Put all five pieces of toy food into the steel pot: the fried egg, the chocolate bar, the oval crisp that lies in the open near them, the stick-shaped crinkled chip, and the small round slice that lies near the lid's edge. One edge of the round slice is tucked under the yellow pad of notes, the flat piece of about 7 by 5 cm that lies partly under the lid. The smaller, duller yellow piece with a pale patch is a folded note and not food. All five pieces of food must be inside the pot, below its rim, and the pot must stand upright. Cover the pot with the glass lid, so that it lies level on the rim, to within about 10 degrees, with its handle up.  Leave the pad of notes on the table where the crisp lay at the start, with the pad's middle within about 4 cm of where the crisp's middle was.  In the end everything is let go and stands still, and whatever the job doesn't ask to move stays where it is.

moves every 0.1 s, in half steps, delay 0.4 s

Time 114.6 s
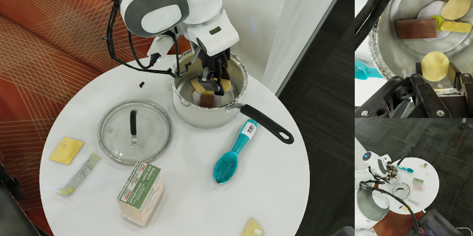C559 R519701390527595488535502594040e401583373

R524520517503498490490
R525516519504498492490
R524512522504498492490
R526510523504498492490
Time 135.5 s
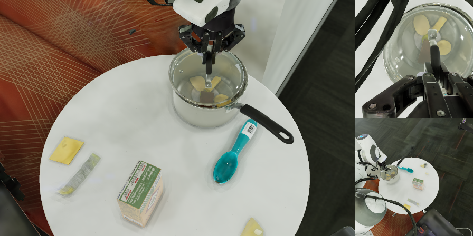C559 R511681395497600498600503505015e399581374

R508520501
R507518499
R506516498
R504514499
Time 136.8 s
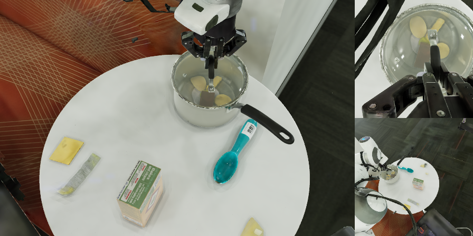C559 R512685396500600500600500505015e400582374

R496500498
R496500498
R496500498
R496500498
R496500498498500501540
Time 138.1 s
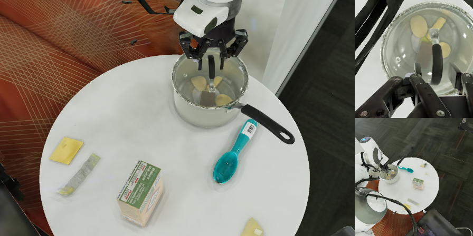C559 R512685395500600500600500504046e400582374

R436350479495500504500
R441394483495500504500
R450438488495502504500
R466476489494502505500
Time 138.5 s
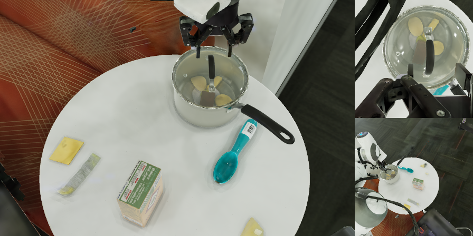C559 R513673395501600502600499505060e397576372

R479498489491504505500
R487502490491504505500
R492498493491504502500
R495494497493504501500
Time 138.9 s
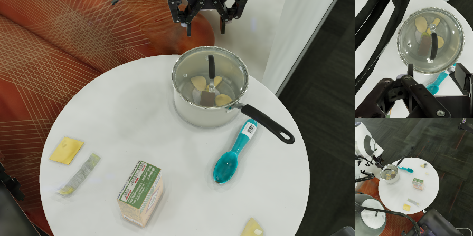C559 R507657394502600503600498506060e391567369

R499494498
R500496500
hold
R503500498
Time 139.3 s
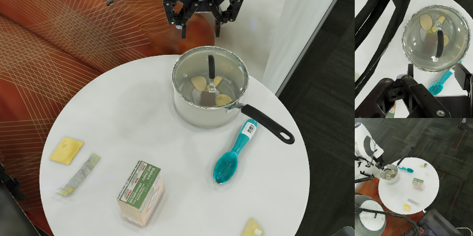C559 R505658393500600501600500506060e390566369

R504500499
R504500499
R504500502
R504500502
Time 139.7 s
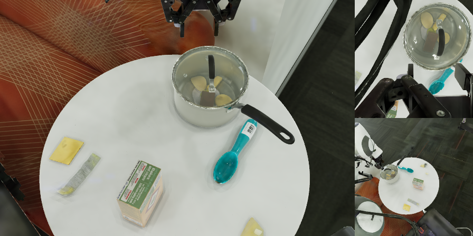C559 R504657393500600500600500504060e389565369

R504500502
R504500502
R504500502
R504500502
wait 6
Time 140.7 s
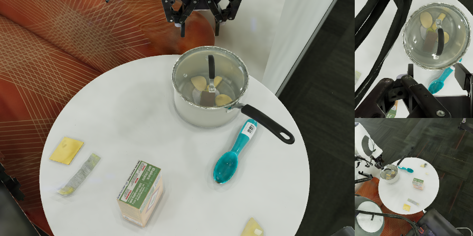C559 R505657393500600499600500504060e389566369

hold
hold
hold
hold
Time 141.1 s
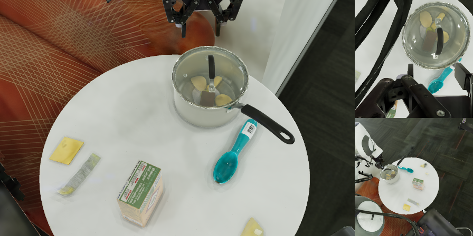C559 R505657393500600499600500504060e389566369

done
